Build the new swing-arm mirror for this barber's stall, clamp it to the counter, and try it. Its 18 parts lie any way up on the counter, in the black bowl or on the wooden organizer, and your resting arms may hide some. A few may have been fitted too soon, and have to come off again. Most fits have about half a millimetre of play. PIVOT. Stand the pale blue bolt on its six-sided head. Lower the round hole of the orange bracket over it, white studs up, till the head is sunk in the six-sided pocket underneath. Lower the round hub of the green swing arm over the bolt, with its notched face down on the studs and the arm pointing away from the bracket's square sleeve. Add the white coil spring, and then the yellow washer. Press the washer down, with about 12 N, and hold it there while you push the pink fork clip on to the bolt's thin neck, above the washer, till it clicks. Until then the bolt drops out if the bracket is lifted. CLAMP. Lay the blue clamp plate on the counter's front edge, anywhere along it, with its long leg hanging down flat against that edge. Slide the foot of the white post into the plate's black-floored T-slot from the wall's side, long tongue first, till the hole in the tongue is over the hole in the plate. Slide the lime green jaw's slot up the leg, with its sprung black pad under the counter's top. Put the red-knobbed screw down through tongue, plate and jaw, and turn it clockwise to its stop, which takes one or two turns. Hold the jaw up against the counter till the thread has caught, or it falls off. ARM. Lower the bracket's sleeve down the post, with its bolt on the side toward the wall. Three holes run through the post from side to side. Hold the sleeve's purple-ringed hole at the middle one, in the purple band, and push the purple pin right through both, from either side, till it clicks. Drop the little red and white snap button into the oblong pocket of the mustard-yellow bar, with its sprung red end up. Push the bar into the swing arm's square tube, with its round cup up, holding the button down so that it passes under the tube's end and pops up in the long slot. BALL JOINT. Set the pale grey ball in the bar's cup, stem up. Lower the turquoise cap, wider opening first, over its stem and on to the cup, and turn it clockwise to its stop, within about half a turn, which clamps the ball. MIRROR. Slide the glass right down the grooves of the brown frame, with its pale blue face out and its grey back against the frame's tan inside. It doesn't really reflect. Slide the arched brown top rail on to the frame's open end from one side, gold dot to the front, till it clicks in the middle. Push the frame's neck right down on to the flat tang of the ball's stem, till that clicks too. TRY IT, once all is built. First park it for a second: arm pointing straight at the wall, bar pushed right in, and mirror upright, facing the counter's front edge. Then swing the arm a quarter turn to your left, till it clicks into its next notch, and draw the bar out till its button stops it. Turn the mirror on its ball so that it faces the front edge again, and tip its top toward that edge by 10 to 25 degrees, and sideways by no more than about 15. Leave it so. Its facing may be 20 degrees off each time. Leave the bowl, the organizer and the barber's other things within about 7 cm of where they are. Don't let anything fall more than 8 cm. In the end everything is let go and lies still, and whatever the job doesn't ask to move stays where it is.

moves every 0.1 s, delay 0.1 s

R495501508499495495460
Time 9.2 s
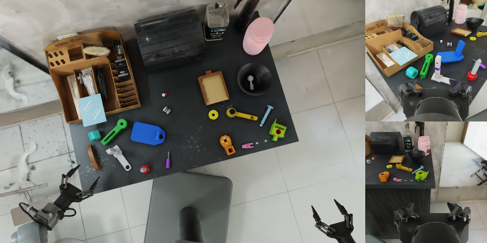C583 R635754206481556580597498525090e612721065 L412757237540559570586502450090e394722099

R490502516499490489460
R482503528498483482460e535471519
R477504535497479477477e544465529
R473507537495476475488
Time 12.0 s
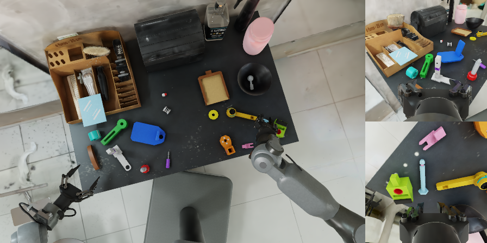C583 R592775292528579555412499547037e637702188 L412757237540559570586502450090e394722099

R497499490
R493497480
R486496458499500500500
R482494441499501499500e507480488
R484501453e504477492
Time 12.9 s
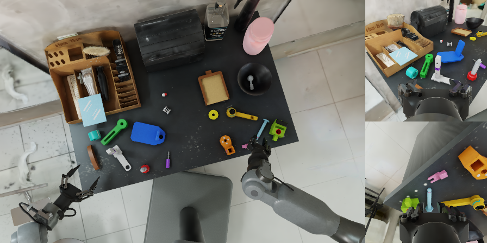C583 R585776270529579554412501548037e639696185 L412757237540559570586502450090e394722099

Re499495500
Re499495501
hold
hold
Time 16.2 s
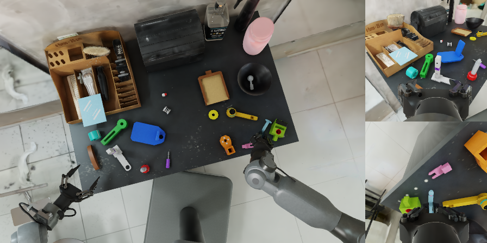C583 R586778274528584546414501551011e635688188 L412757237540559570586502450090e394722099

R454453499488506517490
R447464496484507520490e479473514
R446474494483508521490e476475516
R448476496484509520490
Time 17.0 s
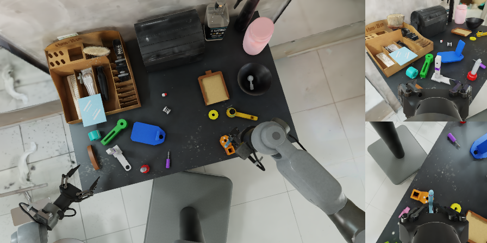C583 R544759264475597495433487573011e622679199 L412757237540559570586502450090e394722099

R449500492481508520490
R447504489480508521490
R447508488480509521490e488524517
R446512488480509521490e488526515
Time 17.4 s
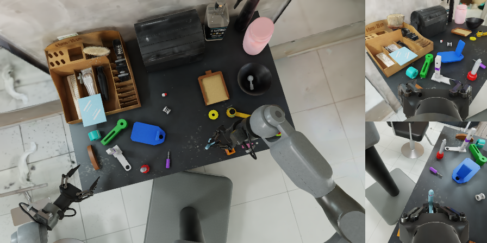C583 R522758259445579474447491584011e617687206 L412757237540559570586502450090e394722099

R452524489481508518490
R453533488481507518490
R470531492488505512490
R486526496495502505490
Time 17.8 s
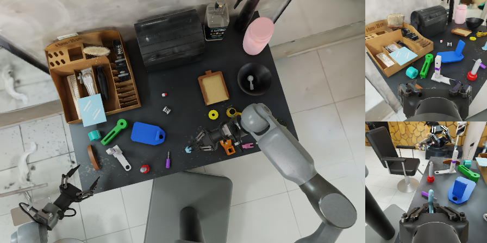C583 R505768254426557464456500590011e614699210 L412757237540559570586502450090e394722099

R495511501
R497503501
R498500501
R499499501
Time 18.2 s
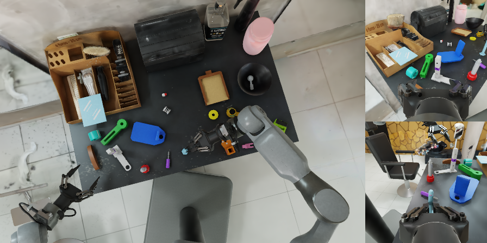C583 R504771255425555464457500590011e613704211 L412757237540559570586502450090e394722099

R499499501
R499499502
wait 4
R500502500500501501490
R500504500
R501506499500501501490
R502506499500502501490
R502506498
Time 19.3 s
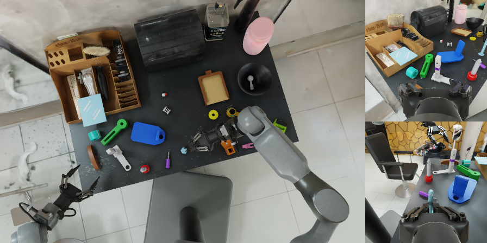C583 R503772255423554466459499591011e614704211 L412757237540559570586502450090e394722099

R502507498
R501506499e497496502
R501505499e497495502
R502504500
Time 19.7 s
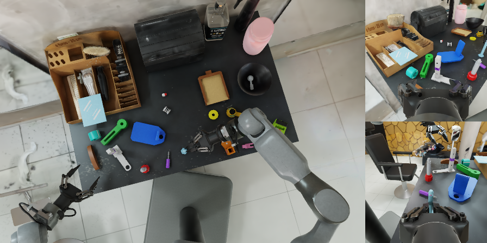C583 R504774255423554466459499591011e614704210 L412757237540559570586502450090e394722099

R501503500
R501503500
R501504500
R501505500
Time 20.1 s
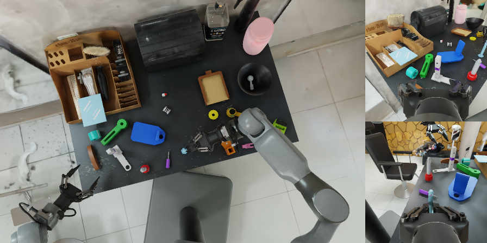C583 R504774255423554466459499591011e614704211 L412757237540559570586502450090e394722099

R501505499
R500500500
hold
hold
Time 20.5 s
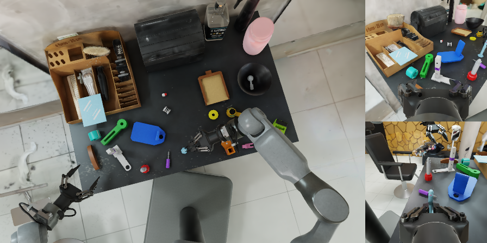C583 R503774255423554466459499591011e614704211 L412757237540559570586502450090e394722099

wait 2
R501501500500500500520
R501501500500500500520
R501501500500500500517
R500500499500500500505
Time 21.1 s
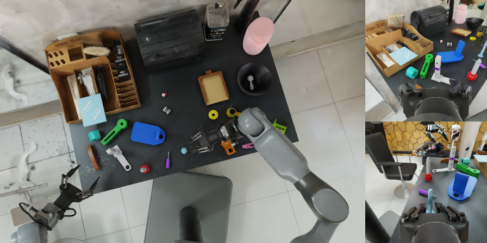C583 R503774255423554466459499591030e614704211 L412757237540559570586502450090e394722099

hold
hold
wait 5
R506495504 L492497504500501501464
R512490507 L484495508500502503464
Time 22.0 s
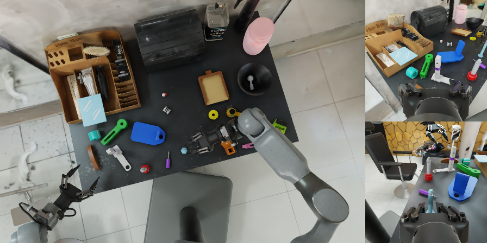C583 R504774255423554466459499591030e614703210 L412757237540559570586502449080e392720101

R527478514501502501500 L479493528503508512474e474473528
R538467518501503501500 L479492544505514520492e465467546
R546460521501507501500 L491495551506517524500
R545458519501509501500 L501497550508517524500
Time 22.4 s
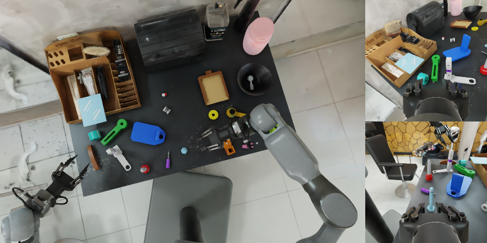C583 R517764260421554469463499593030e620699206 L405754252537564567572526436054e383713115

R546457515500510501500 L513498549510518524500
R546456514500511501500e525476473 L518498547511518523500
R546456513501511501500e524476471 L526499543511518522500
R548458512501511499500 L530499541512519521500
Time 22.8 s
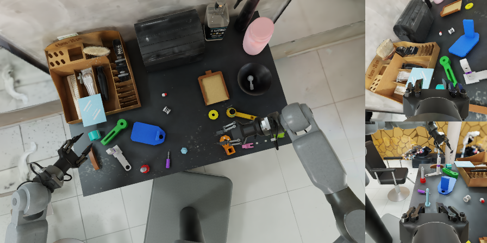C583 R535747266417553481476499597030e629692196 L411753272531565569540557428054e376709134

R546458511501512500500 L538493537513520520500
R544458511501512501500 L542488534513520520500
R532470507500508501500 L546485529514520519500
R520480505501505500500 L550483526515521518500
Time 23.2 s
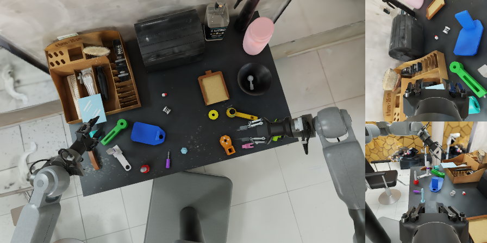C583 R551732270415553493491499600030e636687187 L427748287533561572499577436054e374707150

R508491502 L551485519514520517500
R503496501 L553485515513520516500
L555487510513520515500
Re498492500 L557487508514521515500
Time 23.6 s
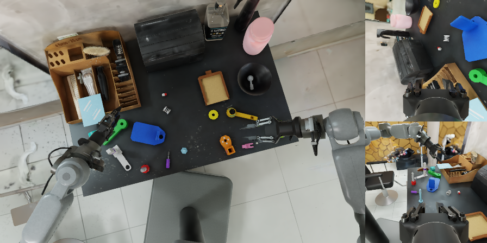C583 R553730270415553495493498600030e637685185 L448742294540555574464583458054e374707163

Re497491500 L561490501514522515500
L563491497514523516500
L565496490514523516500
L564497487514523515500
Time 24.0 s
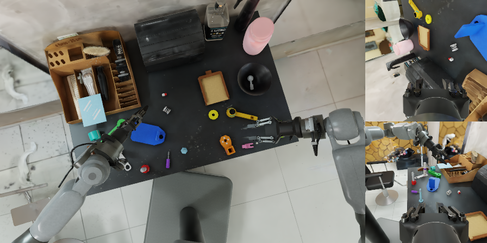C583 R553730270416553495493498600030e636684185 L473737294550549571436576492054e376706175

L564503481513524516500
L562505478512525516500
L561510472512525515500
Re498492500 L557512471512524515500
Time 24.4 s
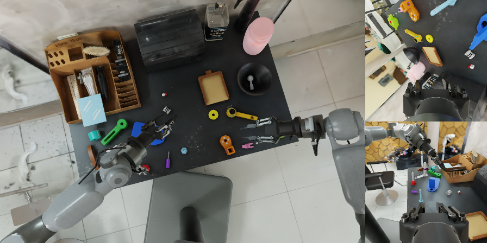C583 R553730270415553495493498600030e636683185 L498739286562550561424557531054e381706187

Re497492500 L555519465511525516500
L552521464511525516500
L548527462510525516500
L546530460510525516500
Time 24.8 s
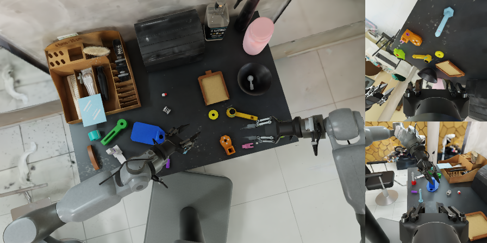C583 R553730270416553495493498600030e636682185 L519747272569556546431531565054e387705199

L542536460510525517500
L540539460509524517500
L540542465507521515500
L542542470506518513500e543489543
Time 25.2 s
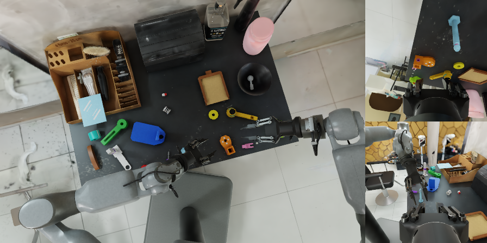C583 R553730270415553495493498600030e636681185 L536762257567567532453506588054e397704212

Re497493500 L531531483503511508500e536487533
Re497492500 L520516495502504504500
L508506503
L503502500
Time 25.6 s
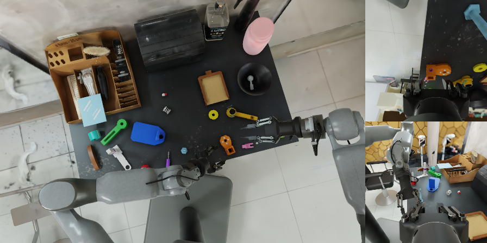C583 R553730270416553495493498600030e635680185 L546770252565571527461500592054e408702222

hold
hold
hold
hold
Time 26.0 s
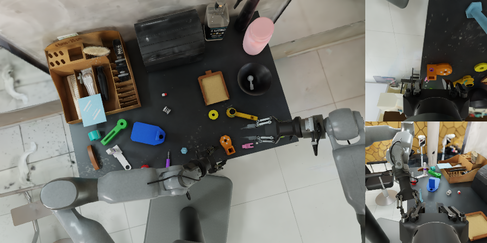C583 R553730270415553495493498600030e635680185 L546770252565571528461500592054e409702223

hold
hold
L505506501
L511511503
L518519505499501500500
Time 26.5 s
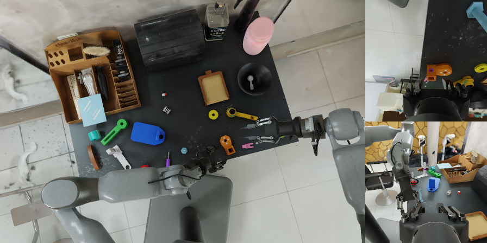C583 R553730270415553495493498600030e635680185 L547773253565571527461500592054e411703224

L522524508e527503517
L517520507e522500514
L509512505
L504503504
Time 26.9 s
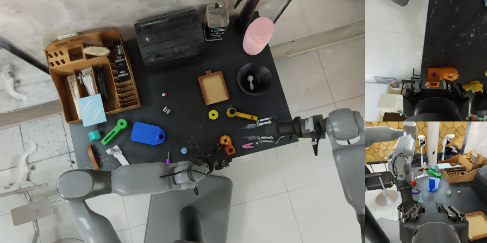C583 R553730270415553495493498600030e635680185 L554780255565571526461501592054e418704229

L502502501
L501500500500500500462
L501500499500500500462
L501500499500500500473
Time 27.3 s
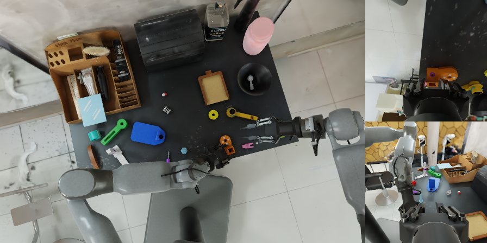C583 R553730270415553495493498600030e635680185 L554780256565571526461501592030e419704229

L501499499500500500487
L501499499500500500487
L501500499500500500487
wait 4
L500495500
L500490500
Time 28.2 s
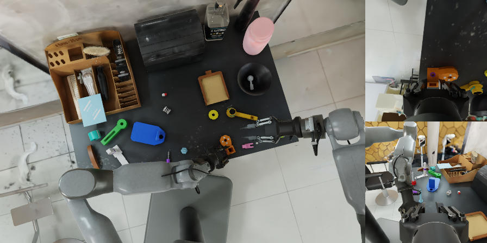C583 R553730270415553495493498600030e635680185 L554780255565571526461502592030e418703229

L498475501
L497462503501501499490
L481452499502506499490e474466481
L463450493502510499490e458462466
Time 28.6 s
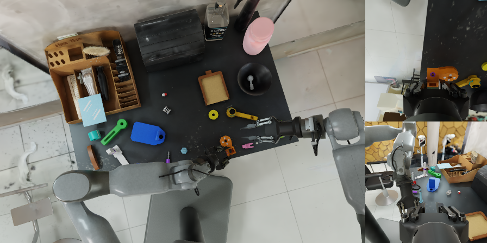C583 R553730270415553495493498600030e635680185 L551769253566572522466503594030e412698224

L447455493503512499490
L442462489502514500490
L439470489501514500490e454488445
L441473490501514499490e461492447
